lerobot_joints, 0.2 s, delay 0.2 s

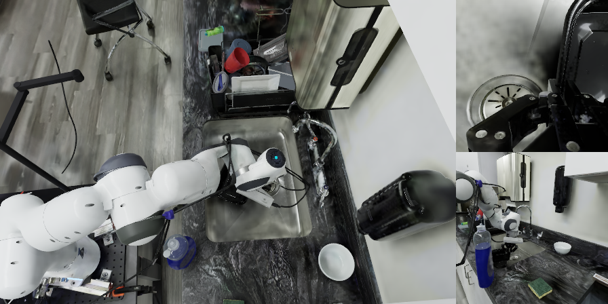R joints 7 59 13 -79 -5 130 -42, 656 222 -81, -14 10 -98, -84 51 17, 14. Camera 515 -189 1085, 5 45 -89, 99 -12 -1
{"j1.pos": 6.6, "j2.pos": 59.3, "j3.pos": 12.6, "j4.pos": -78.8, "j5.pos": -4.8, "j6.pos": 130.2, "j7.pos": -42.5, "grip.pos": 15}

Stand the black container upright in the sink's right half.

{"j1.pos": 5.9, "j2.pos": 57.6, "j3.pos": 13.2, "j4.pos": -79.9, "j5.pos": -4.5, "j6.pos": 128.5, "j7.pos": -42.6, "grip.pos": 0}
